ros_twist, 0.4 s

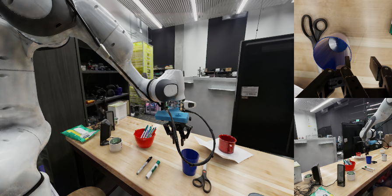R 477 -265 143, 0 -11 -99, 1 99 -11, 38. Camera -33 -427 473, 82 54 -21, 55 -84 -2

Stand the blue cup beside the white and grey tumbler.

twist: {linear: {x: -0.001, y: -0.001, z: -0.001}, angular: {x: 0.00, y: 0.00, z: 0.00}}
gripper: {position: 0.038}
